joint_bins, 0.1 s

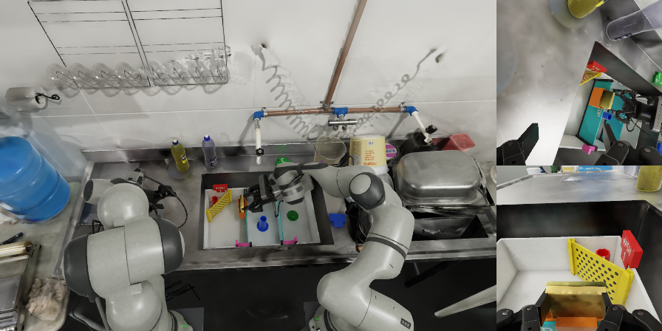R joints -31 71 46 -108 42 153 -138, 548 6 -52, -1 88 -47, 100 0 -1, 62. L joints 85 -15 -71 -148 -71 128 43, 461 313 164, 31 -51 -80, 32 -74 60, 79. Camera -122 16 1250, 56 -3 -83, -5 -100 0

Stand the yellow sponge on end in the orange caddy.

128 128 128 128 128 128 128 63 128 128 128 128 128 128 128 231
